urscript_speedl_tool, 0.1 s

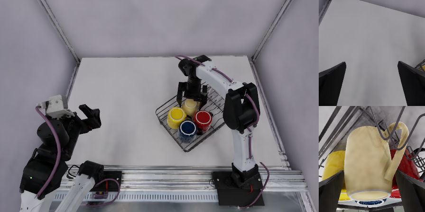R 132 758 441, 2 100 -4, 99 -3 -17, 86. L -283 560 302, -4 25 97, 97 -21 10, 86. Camera 858, -2 86 50, 100 3 0

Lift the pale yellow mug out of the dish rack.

speedl(in_tool([0.000, 0.002, -0.005, 0.00, 0.00, 0.00]), a=5) # right
rq_move(0) # right
speedl(in_tool([0.000, 0.000, 0.000, 0.00, 0.00, 0.00]), a=5) # left
rq_move(0) # left
